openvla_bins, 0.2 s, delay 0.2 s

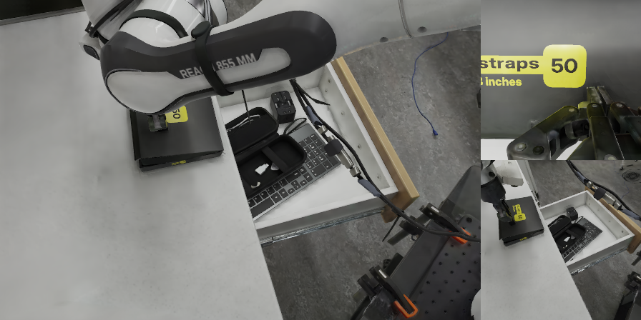R -151 -69 698, 0 48 88, 25 85 -47, 0. Camera 632, 0 -49 -87

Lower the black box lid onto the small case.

132 120 111 128 128 126 47
